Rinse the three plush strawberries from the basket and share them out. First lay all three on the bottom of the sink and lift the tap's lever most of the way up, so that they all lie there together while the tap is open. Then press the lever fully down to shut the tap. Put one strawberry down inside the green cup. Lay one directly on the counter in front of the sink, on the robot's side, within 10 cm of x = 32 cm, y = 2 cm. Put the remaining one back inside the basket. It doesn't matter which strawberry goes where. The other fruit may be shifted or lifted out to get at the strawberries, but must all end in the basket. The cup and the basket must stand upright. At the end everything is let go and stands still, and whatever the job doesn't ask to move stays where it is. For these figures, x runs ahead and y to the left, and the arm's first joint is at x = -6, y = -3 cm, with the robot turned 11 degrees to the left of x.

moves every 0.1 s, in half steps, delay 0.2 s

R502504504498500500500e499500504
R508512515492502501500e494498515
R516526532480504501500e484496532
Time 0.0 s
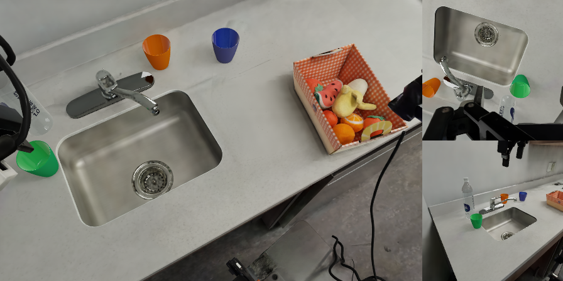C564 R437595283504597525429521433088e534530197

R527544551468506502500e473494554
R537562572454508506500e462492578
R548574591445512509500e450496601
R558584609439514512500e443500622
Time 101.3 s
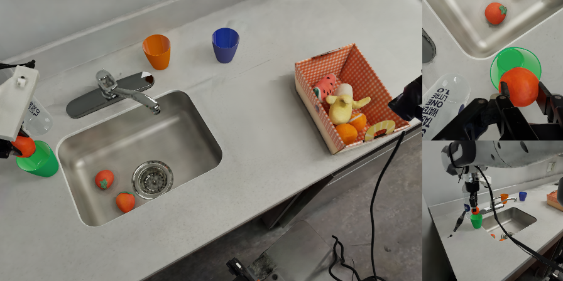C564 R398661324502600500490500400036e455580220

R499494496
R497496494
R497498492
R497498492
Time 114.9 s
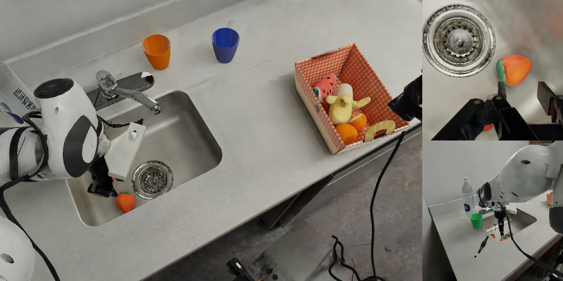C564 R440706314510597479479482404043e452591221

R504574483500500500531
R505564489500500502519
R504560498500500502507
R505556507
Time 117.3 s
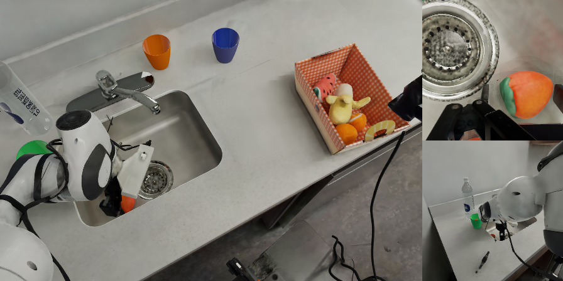C564 R442726311511597480480482404076e450601222

R501490492
R501490494
R501492494
R499492494
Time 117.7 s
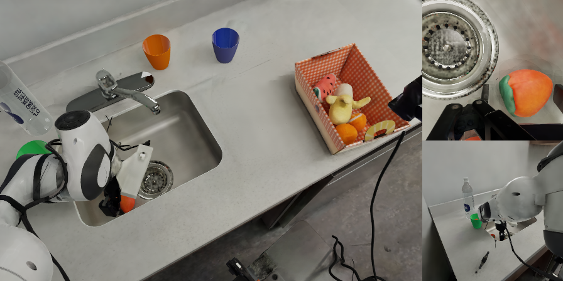C564 R441726311511597479480482404076e450601222

R499494494
R499494494
R499494494
R499496494
R501496494
R503498496
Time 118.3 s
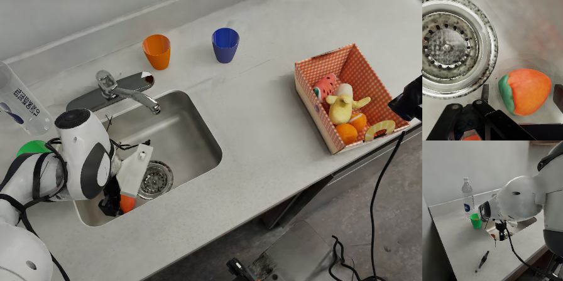C564 R441726311510597479480481404076e450601222

R503498496
R504500498
hold
hold
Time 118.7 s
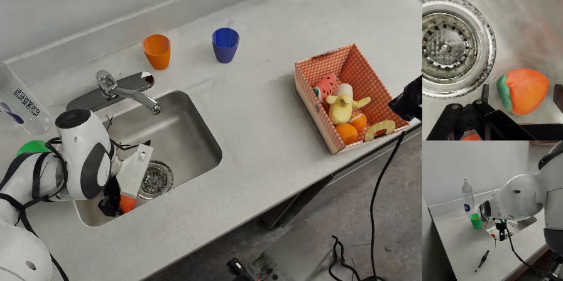C564 R441725310510597479480481404076e450600222

hold
hold
hold
R500502502502500500460
R500502502502500500460
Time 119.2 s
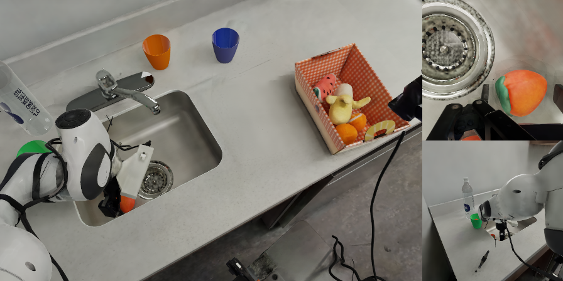C564 R441725310510597479479481404076e450600222

R500500502502500500460
R500500502502500500460
R500502502502500500460
R500502502502500500460
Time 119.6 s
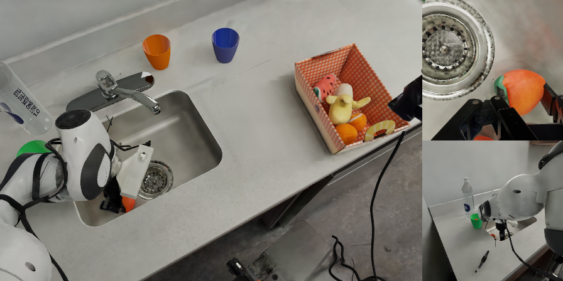C564 R441725310510597479480481404046e450600222

R500500502500500500460
hold
hold
hold
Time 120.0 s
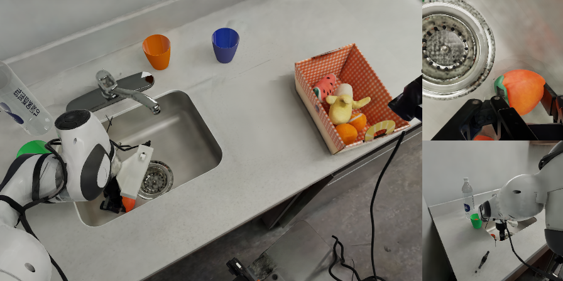C564 R441725310510597479480482404046e450599221

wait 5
R497472506
R494442513
R492402519
R492372517
R506354497
R522348479
R545354456
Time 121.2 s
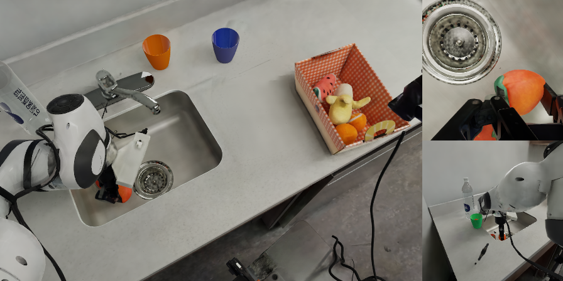C564 R440713315510598481480483403046e451594221

R559362438
R571376424
R580384417
R580408417
